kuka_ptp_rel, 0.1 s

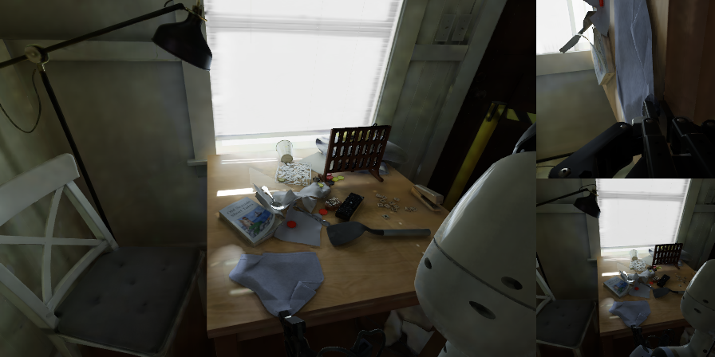R joints 33 51 15 -115 -106 97 75, 544 259 12, 84 -48 -24, -19 16 -97, 10. Camera 354 530 591, 58 -62 -52, -72 -70 3

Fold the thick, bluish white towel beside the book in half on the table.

PTP_REL {A1 -2.83, A2 -3.37, A3 0.87, A4 -1.48, A5 0.87, A6 5.14, A7 -1.71}
GRIP(0.3)
